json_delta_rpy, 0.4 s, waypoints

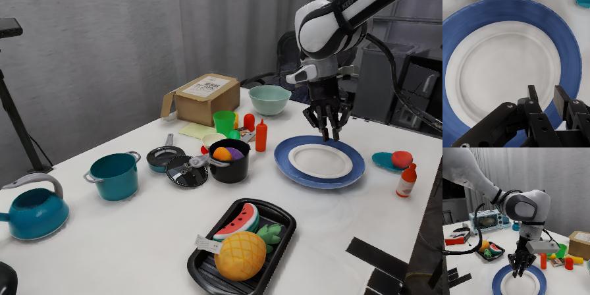R 544 -142 100, -35 4 -93, -93 4 36, 26. Camera 315 577 500, 57 -63 -53, -75 -66 -2

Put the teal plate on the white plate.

{"arm": {"position": {"x": -47.3, "y": -59.6, "z": 1.9}, "rotation": {"roll": -1.7, "pitch": -9.8, "yaw": -41.5}}}
